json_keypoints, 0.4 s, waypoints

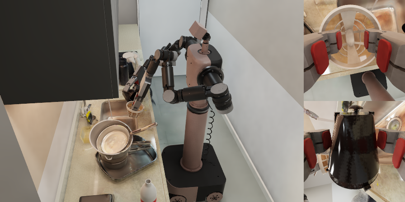R 517 -127 94, 53 78 -34, -13 -32 -94, 88. L 472 156 179, 35 -11 -93, -20 -98 4, 60. Camera 510 1557 1190, -9 -82 -56, -99 11 0
{"right": {"points": [453.5, -220.2, 134.6, 523.4, -109.1, 144.7, 509.8, -144.0, 43.2]}, "left": {"points": [429.7, 168.8, 290.6, 464.2, 116.9, 180.5, 479.8, 195.2, 177.5]}}

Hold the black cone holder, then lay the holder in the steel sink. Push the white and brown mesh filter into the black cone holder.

{"right": {"points": [458.7, -206.2, 130.4, 527.2, -104.4, 116.8, 511.3, -117.5, 62.5]}, "left": {"points": [431.7, 162.6, 293.9, 460.2, 87.9, 190.2, 486.7, 188.4, 177.9]}}
